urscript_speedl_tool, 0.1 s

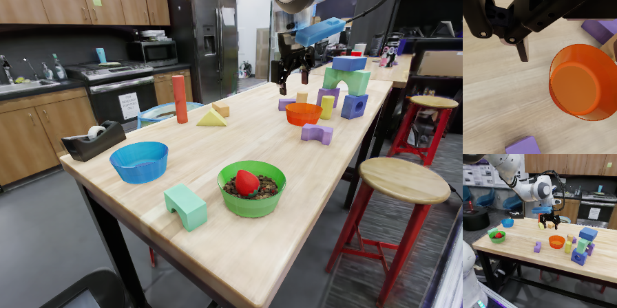R 187 160 685, 18 98 12, 81 -22 54, 89. Camera 276, -1 48 88, 100 2 0

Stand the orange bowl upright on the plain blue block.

speedl(in_tool([0.000, -0.026, 0.037, -0.07, 0.02, -0.02]), a=5)
rq_move(1)
